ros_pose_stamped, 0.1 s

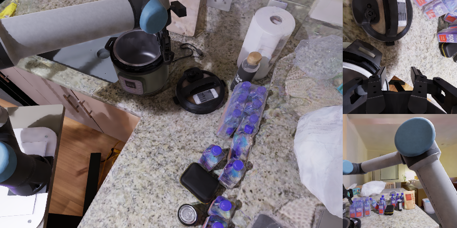R 532 352 266, 8 -36 -93, 21 -91 37, 44. Camera 516 -208 878, 3 45 -89, 100 -7 0
pose: {position: {x: 0.5316, y: 0.3517, z: 0.2665}, orientation: {x: 0.976, y: 0.111, z: 0.021, w: 0.186}}
gripper: {position: 0.0435}

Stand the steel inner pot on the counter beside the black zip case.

pose: {position: {x: 0.5279, y: 0.3519, z: 0.2638}, orientation: {x: 0.976, y: 0.111, z: 0.019, w: 0.189}}
gripper: {position: 0.0437}
